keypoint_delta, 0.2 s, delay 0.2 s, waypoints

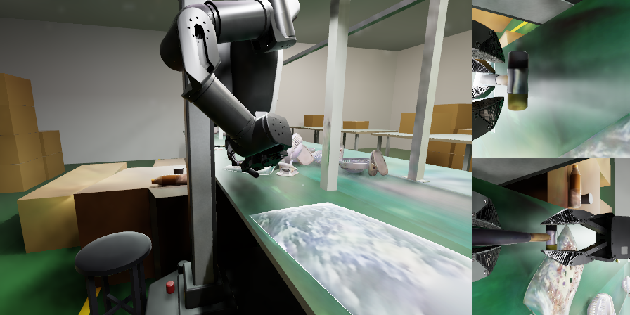R 48 196 844, -23 49 84, 97 0 26, 21. L 22 186 939, 19 67 -72, 96 0 26, 43. Camera 264, 0 18 98, 100 1 0

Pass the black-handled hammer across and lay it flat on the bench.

R500500500521500506480500495 L502502497503500501495500499
